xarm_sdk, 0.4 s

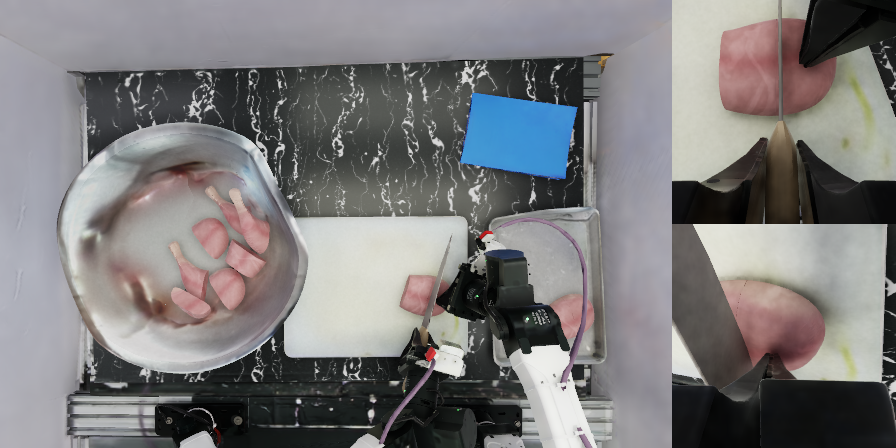R 285 -218 56, 8 29 -95, -30 -91 -30, 0. L 211 -171 71, 78 -24 -58, -28 -96 2, 20. Camera 455 0 852, -2 1 -100, 0 -100 -1
right.set_servo_cartesian([284.9, -217.8, 56.4, -162.5, 0.8, -18.0])
right.set_gripper_position(0)
left.set_servo_cartesian([211.4, -171.1, 70.5, 178.3, -54.6, -14.8])
left.set_gripper_position(193)

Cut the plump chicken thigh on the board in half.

right.set_servo_cartesian([283.7, -218.5, 47.8, -163.2, 0.9, -18.3])
left.set_servo_cartesian([194.9, -156.1, 77.5, 181.6, -52.2, -18.7])
left.set_gripper_position(0)
